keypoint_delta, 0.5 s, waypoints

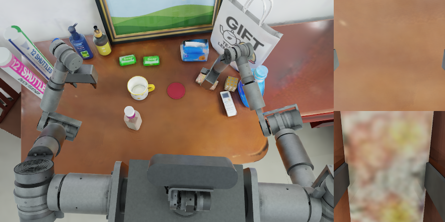R 199 1176 552, -15 98 9, 51 0 86, 50. L -366 1041 466, 0 100 -1, 100 0 -5, 80. Camera 1196, 0 95 32, 100 0 0

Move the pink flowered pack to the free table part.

R440450430502500504498500496 L502500502501500499501500500
